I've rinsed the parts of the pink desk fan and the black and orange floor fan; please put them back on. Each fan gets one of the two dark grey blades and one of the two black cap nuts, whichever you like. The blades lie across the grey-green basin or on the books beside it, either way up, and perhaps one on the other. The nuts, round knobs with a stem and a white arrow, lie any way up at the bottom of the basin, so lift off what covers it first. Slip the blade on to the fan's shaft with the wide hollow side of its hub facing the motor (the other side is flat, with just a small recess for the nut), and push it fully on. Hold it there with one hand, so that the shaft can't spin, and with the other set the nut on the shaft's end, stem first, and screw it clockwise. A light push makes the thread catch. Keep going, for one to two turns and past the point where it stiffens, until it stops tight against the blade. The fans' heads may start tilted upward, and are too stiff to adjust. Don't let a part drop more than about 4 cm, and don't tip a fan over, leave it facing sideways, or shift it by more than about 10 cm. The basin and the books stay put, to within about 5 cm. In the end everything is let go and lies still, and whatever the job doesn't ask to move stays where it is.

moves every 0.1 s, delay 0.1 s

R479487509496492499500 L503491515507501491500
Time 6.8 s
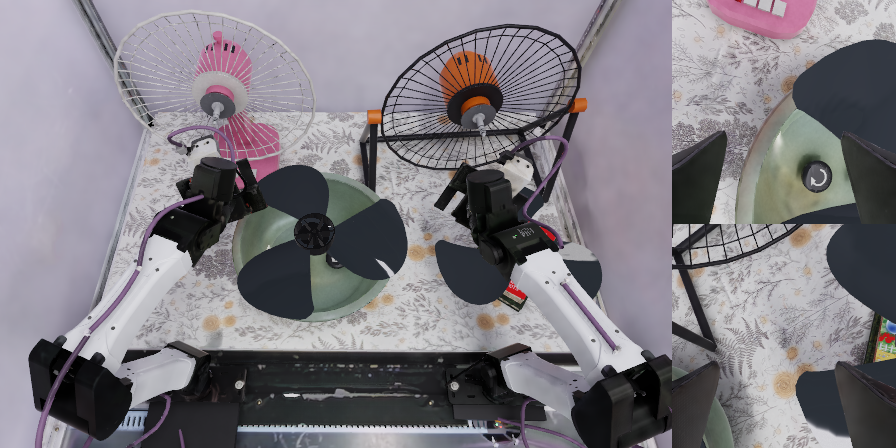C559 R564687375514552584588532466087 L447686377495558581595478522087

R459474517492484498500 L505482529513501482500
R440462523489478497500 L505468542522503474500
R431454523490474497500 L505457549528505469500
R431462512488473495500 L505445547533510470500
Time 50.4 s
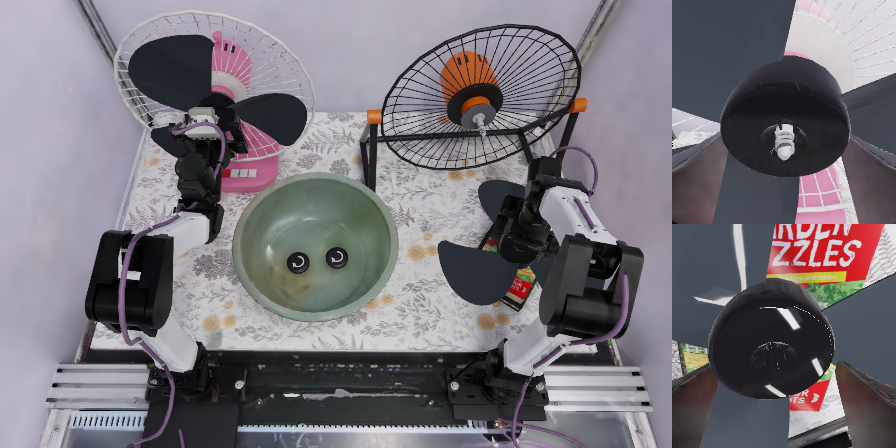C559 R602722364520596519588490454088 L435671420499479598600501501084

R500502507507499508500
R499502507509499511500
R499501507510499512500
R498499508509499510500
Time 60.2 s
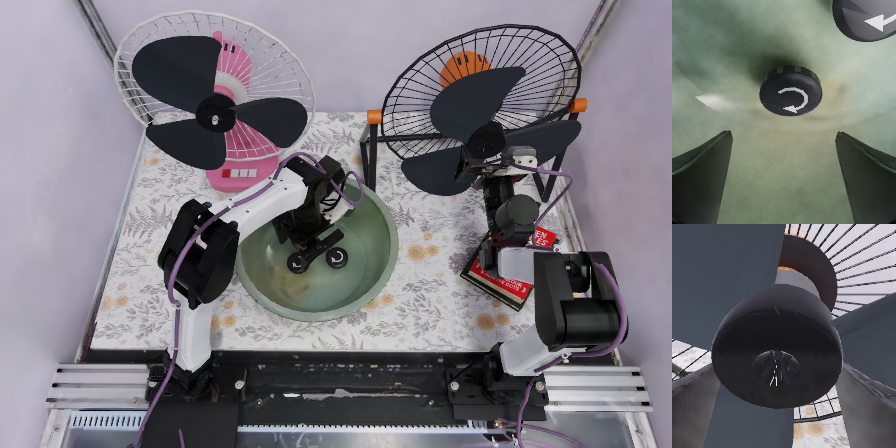C559 R575677403492472596600501509084 L477723362500600498563499423079

R500500504
R499500505
R500500506
R499500508
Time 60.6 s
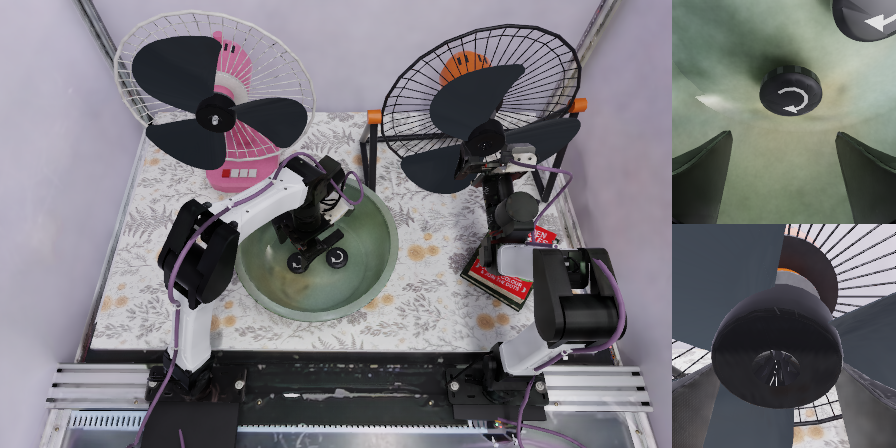C559 R575677404492472596600501509084 L477723362500600498563499423079

R500502507
R499501508
R500501508
R499501508
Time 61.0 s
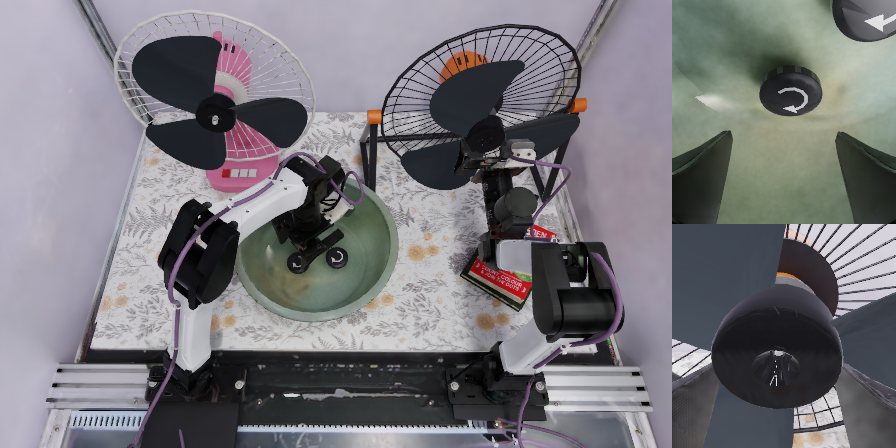C559 R575676407492471596600501508084 L477723362500600498563499423079

R499501508
R499501508
R499502508
R500500500
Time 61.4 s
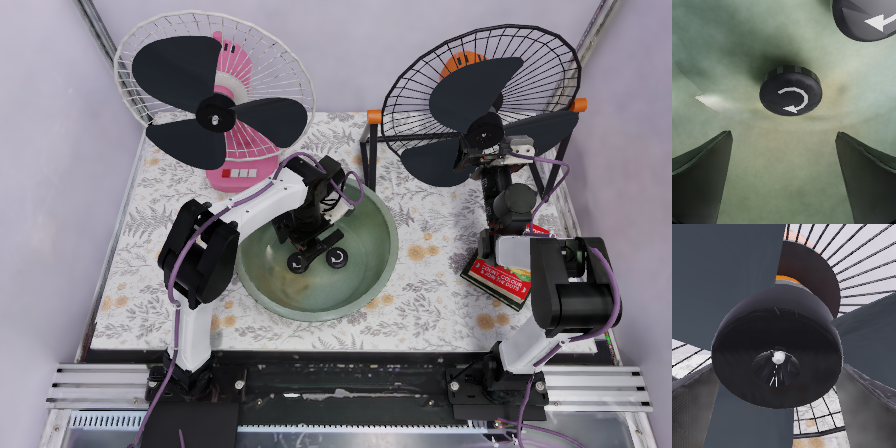C559 R575676409492471595600501509084 L477723362500600498563499423079

R500500500
R500500497
R500500497
R500500500
R500500503
R499500505
R499500508
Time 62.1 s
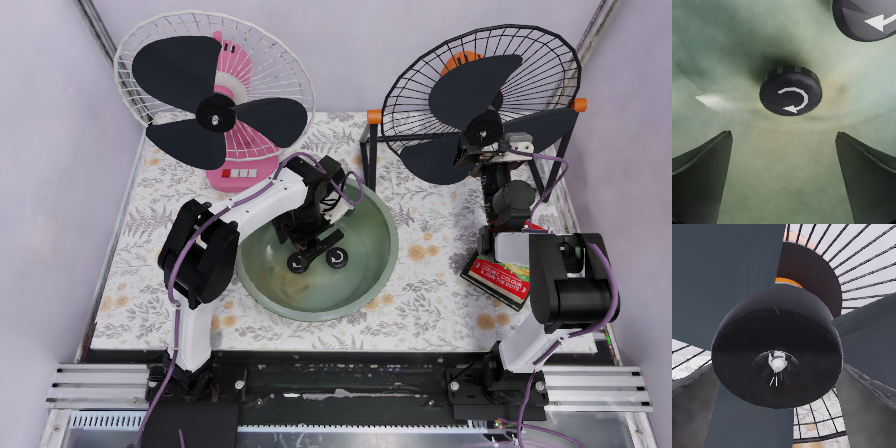C559 R575676410492471595600501509084 L477723362500600498563499423079

R499501509
R499501509
R499501509
R499501510
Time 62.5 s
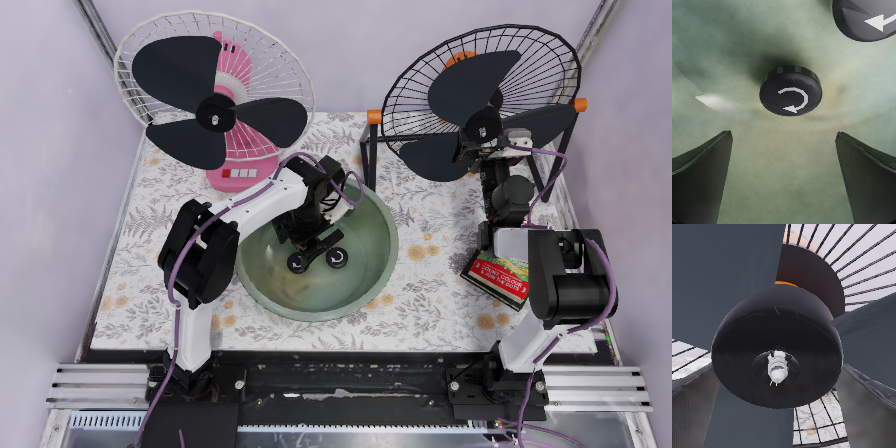C559 R575676413492472596600501509084 L477723362500600498563499423079

R499501510
R500500500
R500500500500500500490
hold
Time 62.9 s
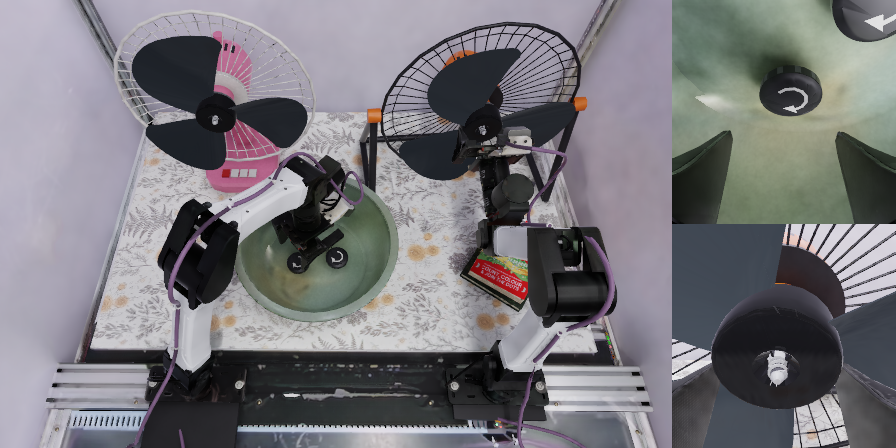C559 R575676414492471595600501509084 L477723362500600498563499423079

hold
L500503500
L500506499
L500507499
L501508500
L501508501
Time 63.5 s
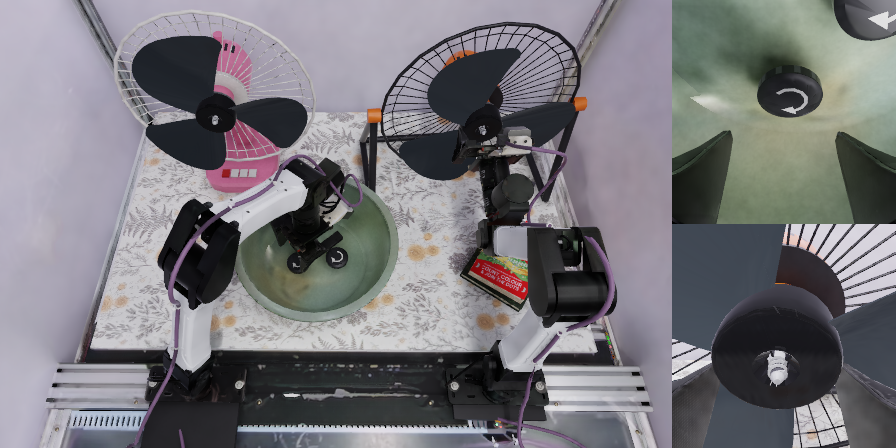C559 R575676414492471595600501509084 L476725361499600497563499423079

L501507501
L501508500
L502508500
L502508501
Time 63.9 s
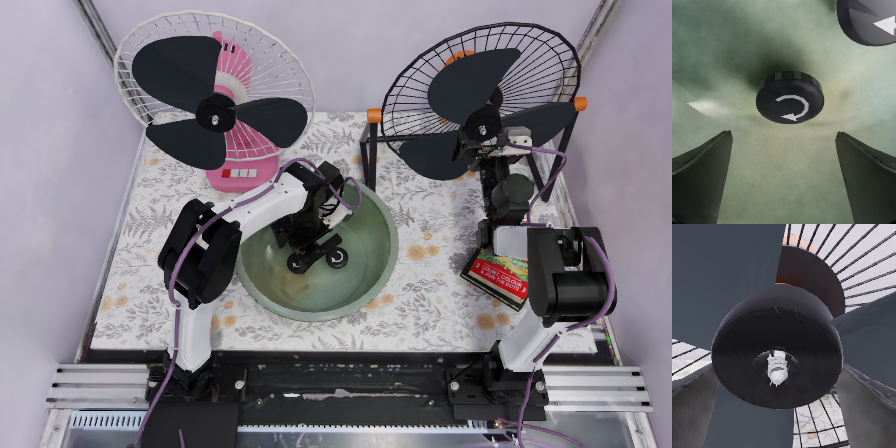C559 R575676414492471595600501509084 L476727361499600497563499423079

L502508501
L503509501
L503509500
L503510500
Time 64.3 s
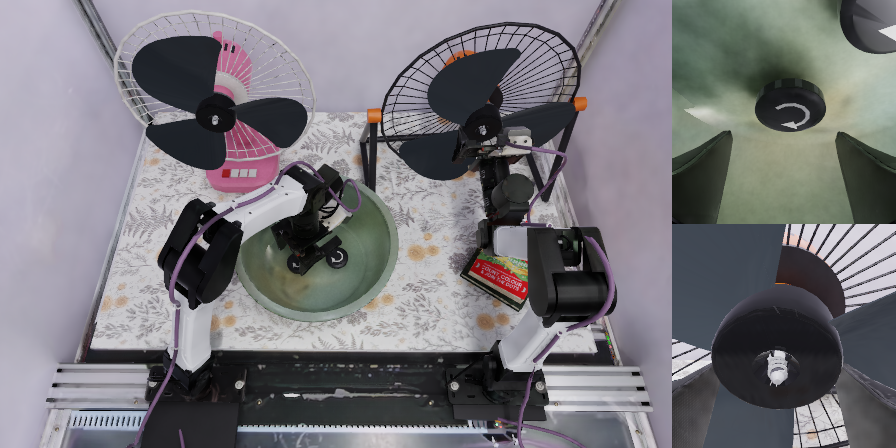C559 R575676414492471595600501509084 L475729360499600498563499423079

L503511500
L503511500
L503512500
L503513500
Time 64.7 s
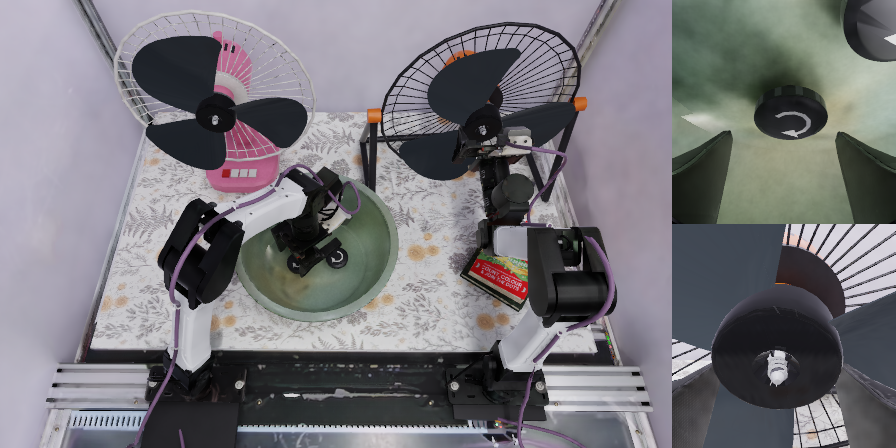C559 R575676414492471595600501509084 L475731360500600498563499423079

L503513500
L502511499
L502509499
L502509499
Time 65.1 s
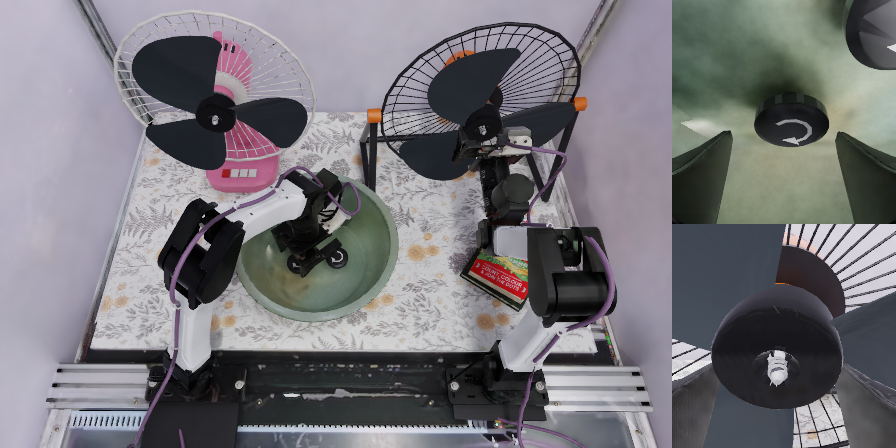C559 R575676414492471595600501509084 L476732361501600499563499422079

L502508498
L502508498
L501507498
L501506498
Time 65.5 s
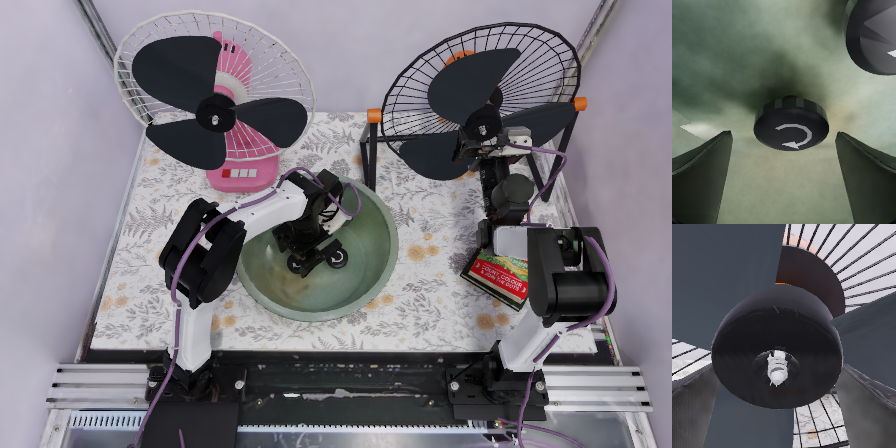C559 R575676414492471595600501509084 L476733361500600499563499422079

L501503499
L500500500
hold
L500499500500500500460
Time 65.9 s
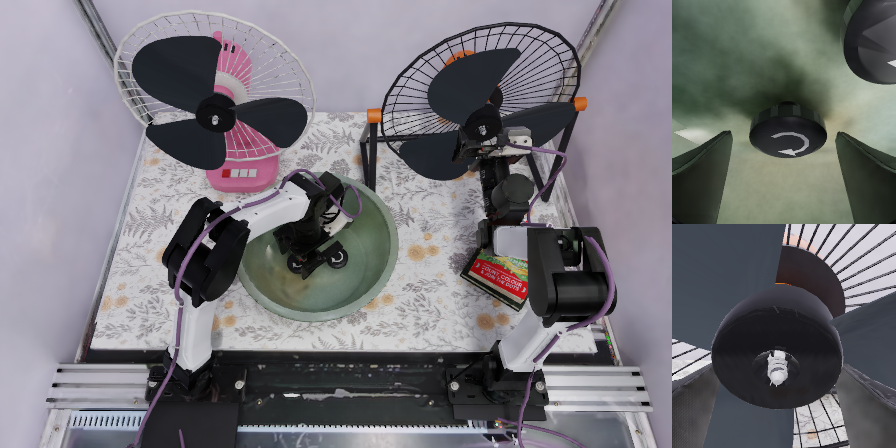C559 R575676414492471595600501509084 L476734360500600498563499422079

L500499500500500500460
L500499500500500500460
L500499500500500500460
L500500500500500500460
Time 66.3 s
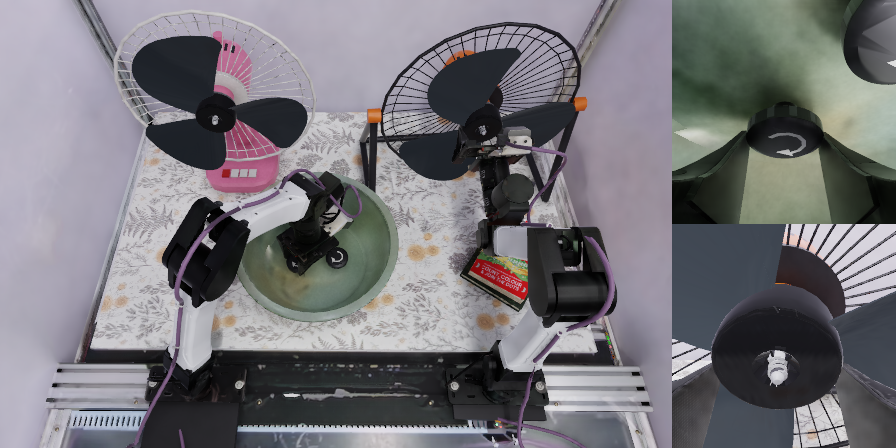C559 R575676414492471595600501509084 L476734360500600498563499423052

L500500501500500500460
hold
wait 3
R500501499500500500514
hold
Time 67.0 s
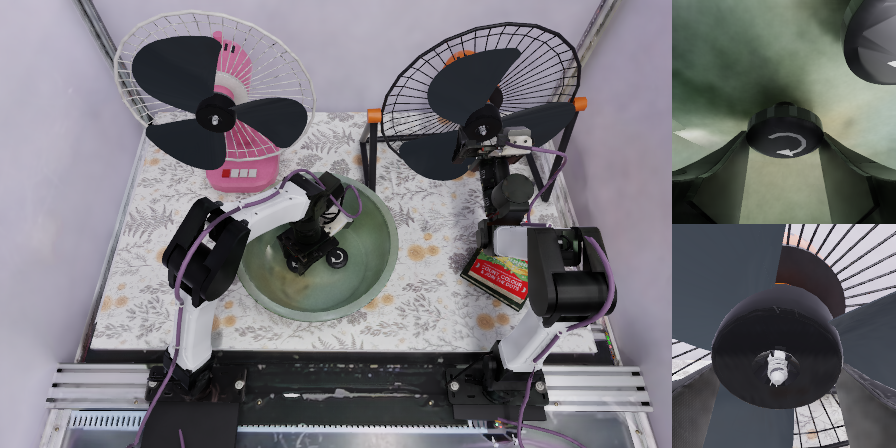C559 R575676414492471595600501509084 L476734360500600498563499423052

hold
hold
R500502500
R500502500
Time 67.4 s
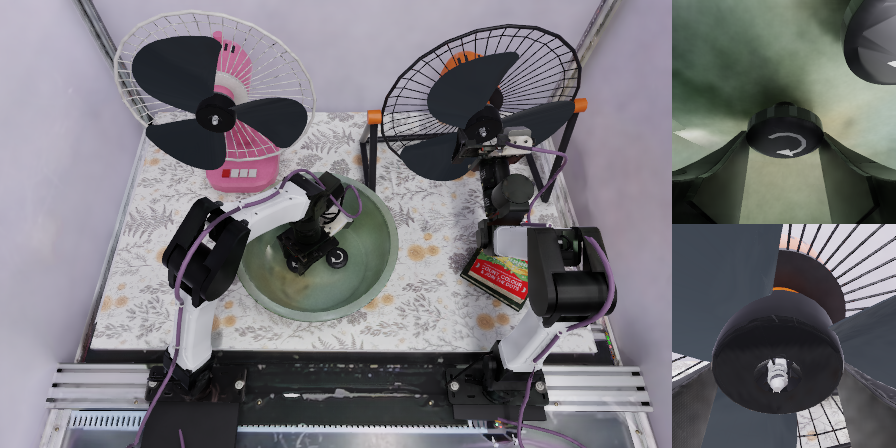C559 R575676413492470595600501509086 L476734360500600498563499423052

R500503495 L502484504502498497490
R500502490 L504469506503495495490
R501503480 L508456513506486488490
R502503470 L510446516508478482490
R502503474 L508445519510471477490
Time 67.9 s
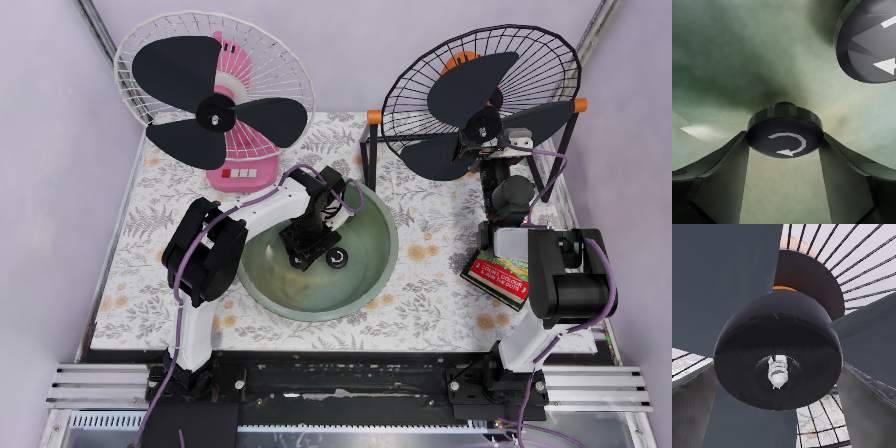C559 R575676411492470595600501509086 L478730362504600500567497426052

R501502483 L509447522511468474490
R500504493 L512453524511469472490
R500510495 L514461524510469470490
R489508483496497500489 L512465524509470469490
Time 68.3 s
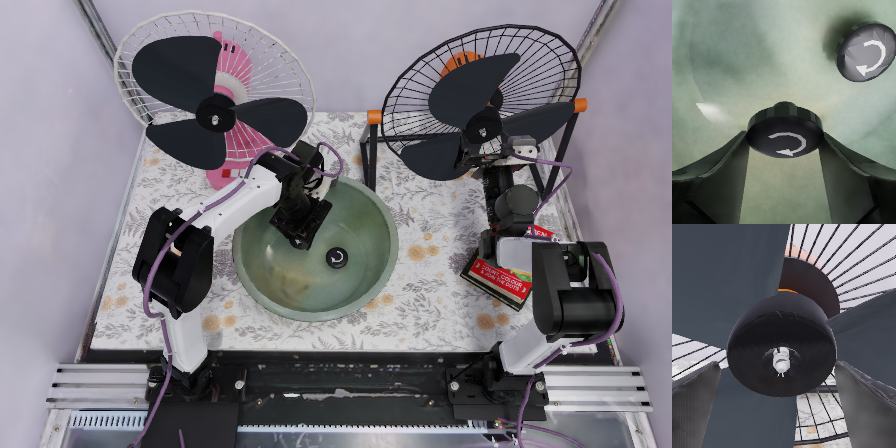C559 R575673407491468594600501509086 L480717369523596513584487447052

R479506471496495500489 L511465526509471468490
R458501466495490499479 L510459529511472466490
R441496469495486499487 L509454531512472465490
R432501475492484498479 L505451531512472464490
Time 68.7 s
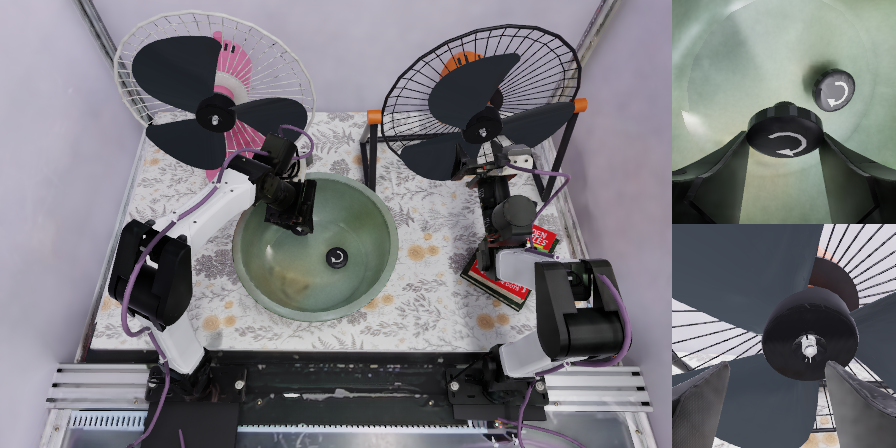C559 R567671399484468593599501517068 L480711375540587528590467473052

R431510478489485496487 L502448532513473464490
R434515479487486495478 L497447531513473465490
R436512478488487494487 L493446530513473465490
R438505477490488493491 L488446529513473465490
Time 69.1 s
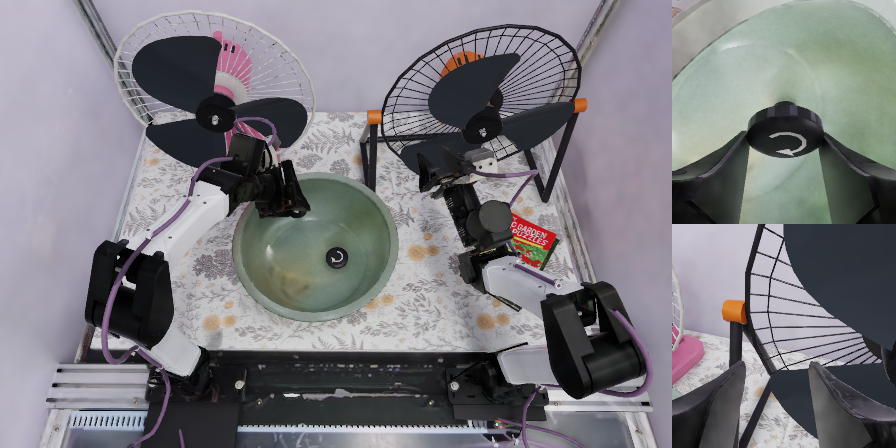C559 R542668390463471588592502539044 L478702383552572546582444496052

R439497475492488492500 L484445528513473465490
R440492473494487491500 L479447526514472466490
R441492472495487490500 L475447524514471467490
R440491473497485488500 L470450522514471468490
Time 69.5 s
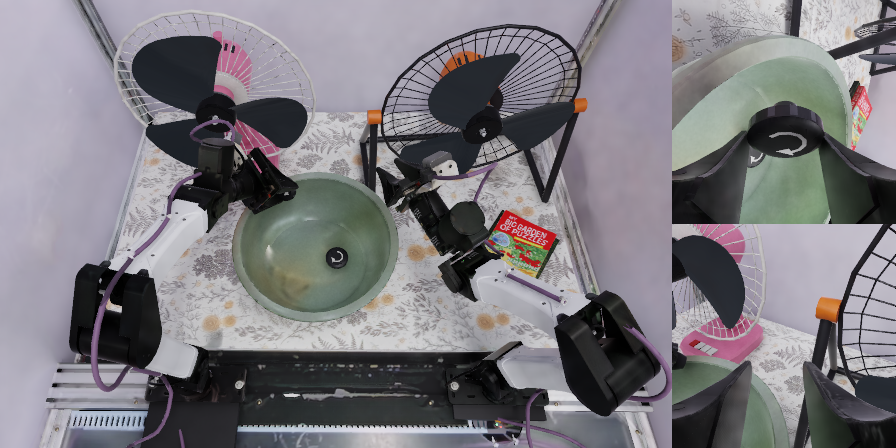C559 R520665380445477581583500556040 L471694389553555565562423514052

R439490475498484486500 L466450522514470469490
R440486491502482484500 L460453521514469469490
R439487507505480481500 L457455518514468469490
R451498535508481479500 L454456515515468469490
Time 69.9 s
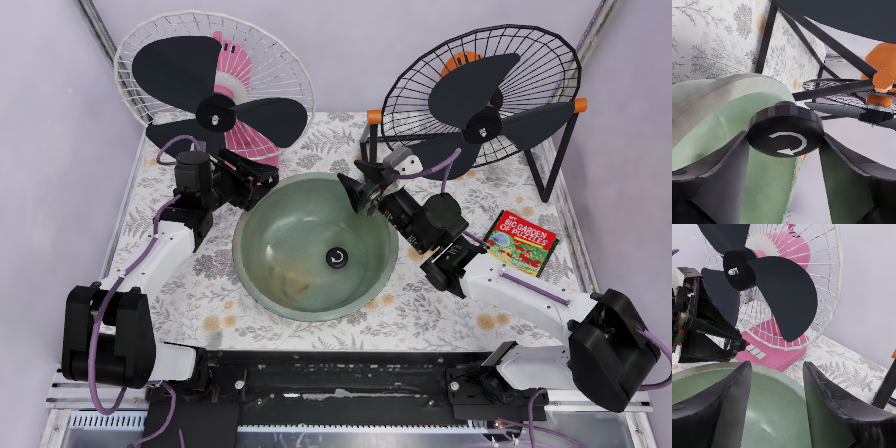C559 R501655373430479568571493570040 L461688394543539581534409526052

R464508554510482479500 L452454513517468469490
R483517567511484481500 L449453511519469469490
R492519571512484483500 L447451509520470468490
R492522562511484485500 L449451510521472469490
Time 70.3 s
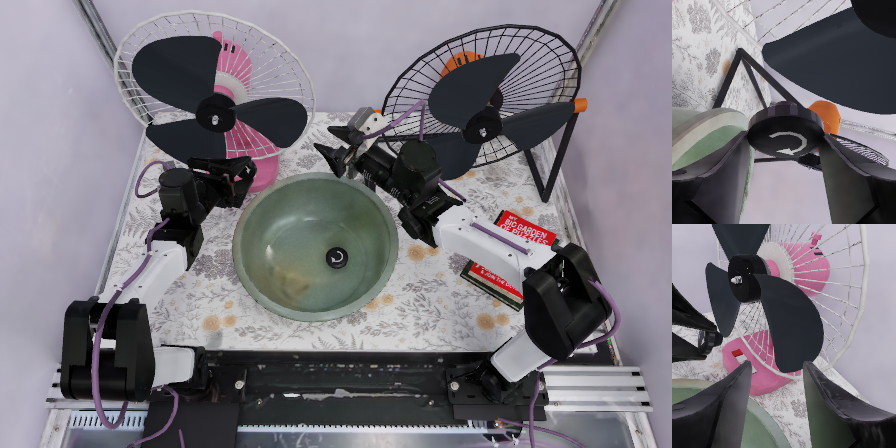C559 R491654391418485556558477578040 L448684397525526593500404527052

R490523555511485487500 L451451511522474471490
R486524537508488490500 L462455514521480477490
R483524525505491493500 L471463518518485483490
R487518511503494495500 L481473513514491490490
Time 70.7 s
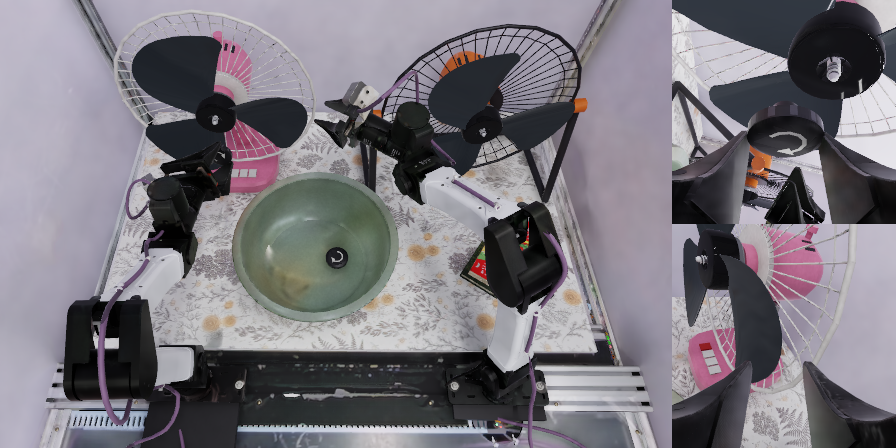C559 R489660409411488545546464581040 L436677401508512599472405514052

R492509506502497497500 L487475507512494494490
R497503503502499498500 L490469501512495497490
R498500503 L491467500512496499490
R499501503 L492470499511496500490
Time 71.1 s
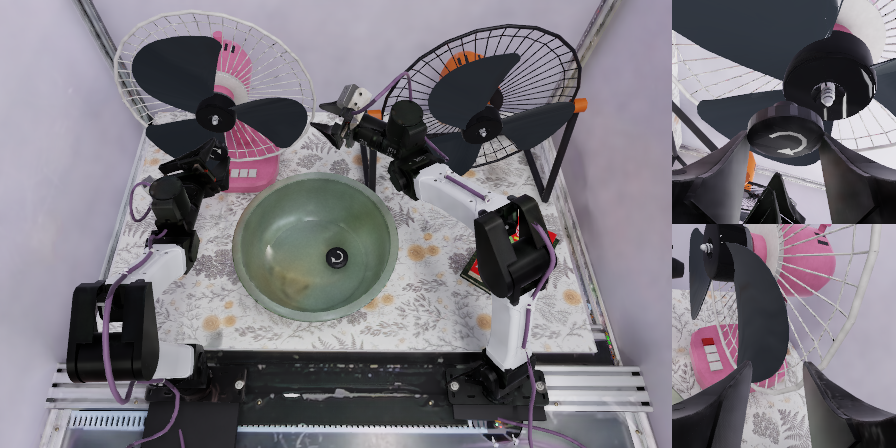C559 R487663411410490541542463583040 L433679404504510599465407511052

R499501503 L493471499511497500490
R499502503 L494473499510497500490
R499504503 L495476499509498500490
R499506502 L498481498506499500490
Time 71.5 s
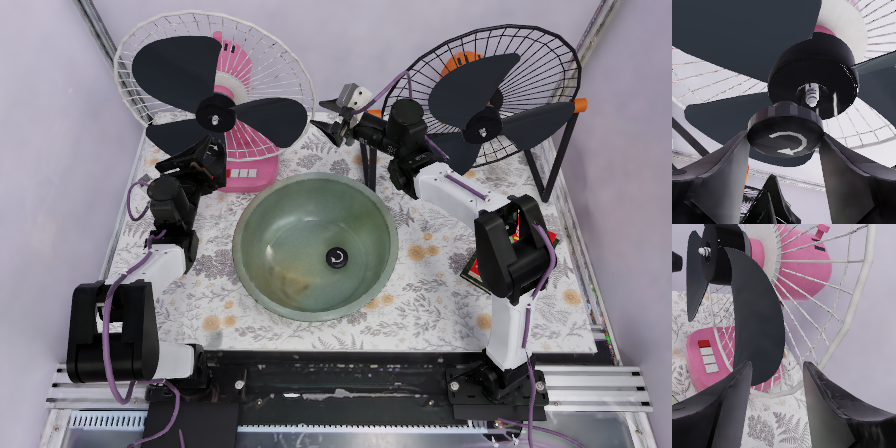C559 R487661411410489541542461582040 L432675404502505600465407506052

R500507502 L499488499504500500490
R500505500 L500496500
R501503500 L501502500
R500502500 L501506501
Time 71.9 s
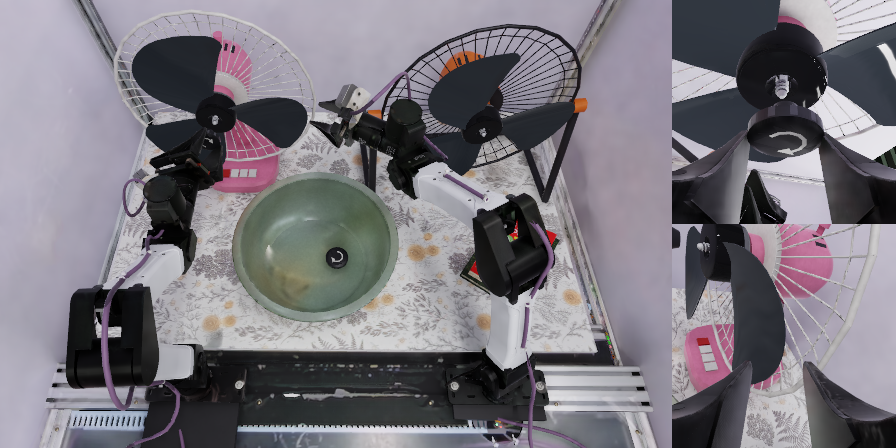C559 R487663412409490541542461582040 L431670403501499600465406499052

L501506501
L501506501
L501506501
L501506501
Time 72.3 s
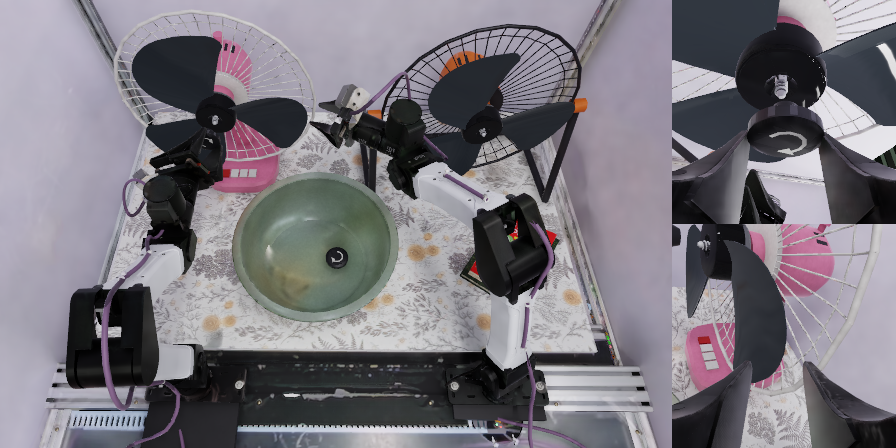C559 R487663412409490541542461582040 L431670403501499600465406499052

L501506501
L501505501
L500505501
L501505501
L501505501
L500504500
L501502500
hold
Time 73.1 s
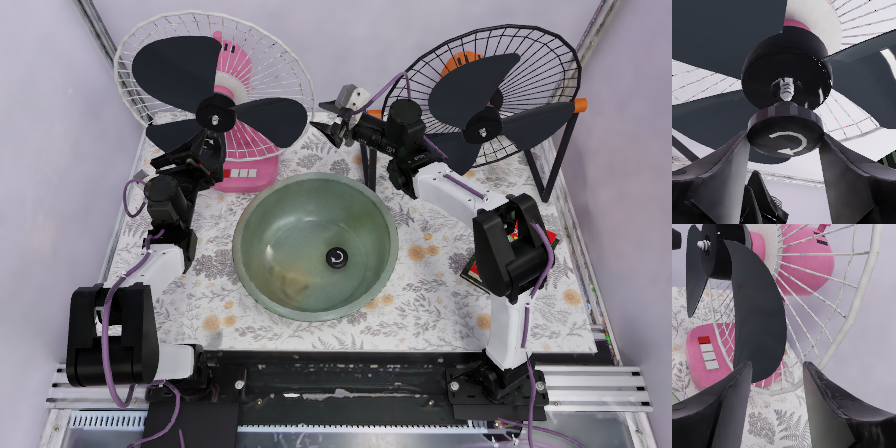C559 R487663412409490541542461582040 L431671404501500600465406501052

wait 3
R498500501499499500500
R495499502497498501500
R494499503496498502500
R492499504495498502500
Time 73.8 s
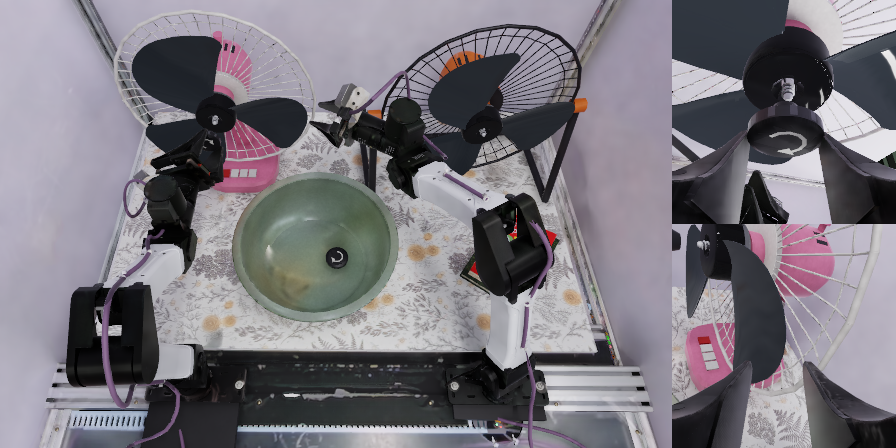C559 R487663412409490541541461582040 L431671404501501600465406501052

R492500503494498503500
R492499503494497503500
R491499502493497503500 L501499501
R490498502493497503500 L502498503
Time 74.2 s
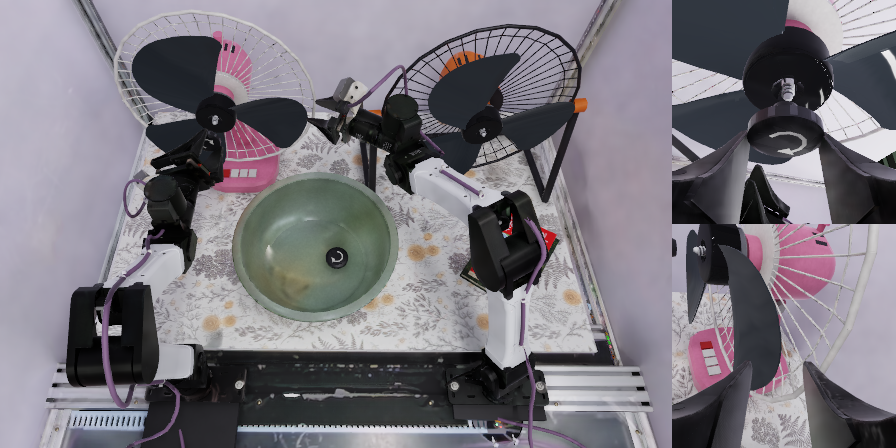C559 R485663414409490541542465584040 L431671404501501600465406501052

R490498501494497503500 L502498504
R490499500494497503500 L502497506
R489500500493496503500 L504496507
R489500500493496502500 L504496506
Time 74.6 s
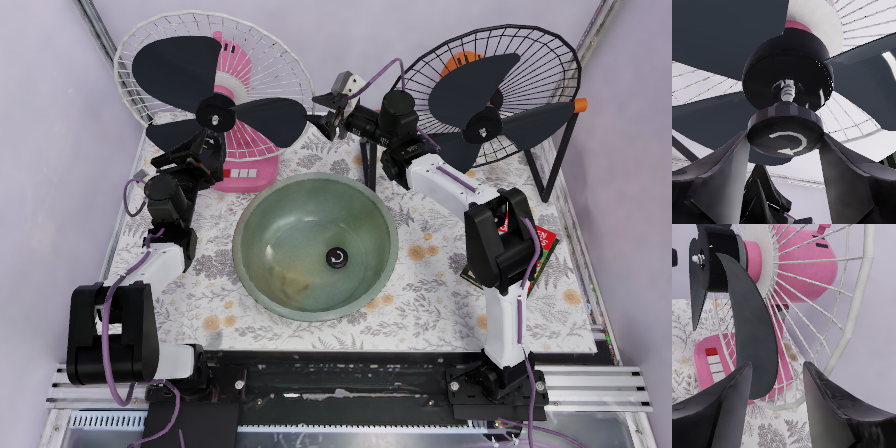C559 R484662416409490540541469586040 L431671404501501600465406501052

R489499501493496503500 L504496506
R489499500493497503500 L503498506
R489499500493497503500 L502498506
R489500500493497503500 L502499505
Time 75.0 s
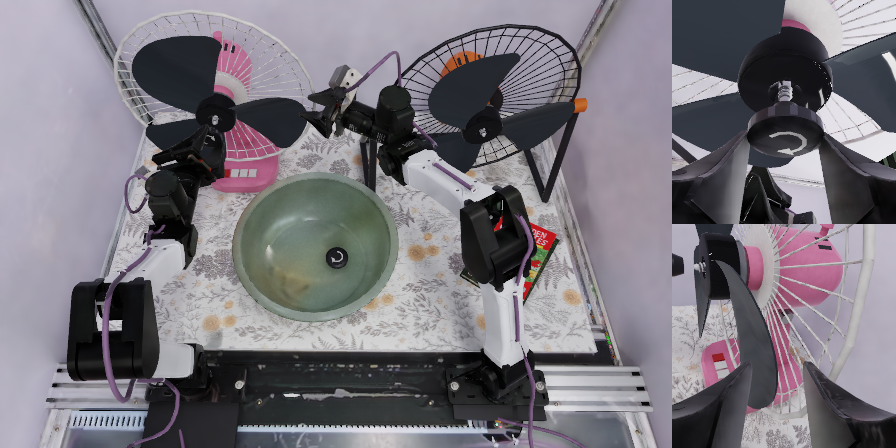C559 R481662417408489539540475588040 L432670406501501600465406501052

R488499501493497503500 L502498505
R490499500494497502500 L502497505
R489499500493497502500 L502497504
R489499500493496503500 L502497503
